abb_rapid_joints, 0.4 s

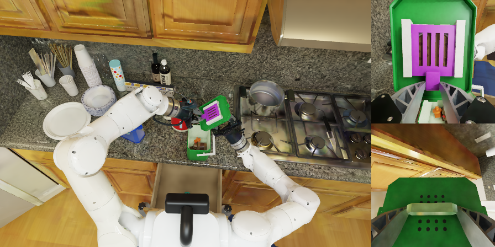R joints -39 -30 11 -87 163 48 57, 504 -123 277, 41 66 63, -5 70 -71, 64. L joints -59 -69 61 -91 -113 4 -41, 493 -61 273, 24 -74 -63, -97 -19 -14, 19. Camera -104 6 1113, 55 1 -83, 3 -100 1
T_ROB_R: MoveAbsJ [-39.3,-30.4,11.3,-86.6,162.8,47.8,57.1], vmax, fine, tool0;
T_ROB_R: g_MoveTo 63.9;
T_ROB_L: MoveAbsJ [-58.7,-69.4,61.2,-90.5,-113.2,4.5,-41.4], vmax, fine, tool0;
T_ROB_L: g_MoveTo 19.2;

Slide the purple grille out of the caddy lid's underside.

T_ROB_R: MoveAbsJ [-39.3,-30.4,11.3,-86.7,162.9,47.8,57.1], vmax, fine, tool0;
T_ROB_R: g_MoveTo 22.6;
T_ROB_L: MoveAbsJ [-57.9,-65.6,65.0,-94.0,-109.3,0.3,-40.6], vmax, fine, tool0;
T_ROB_L: g_MoveTo 0.0;
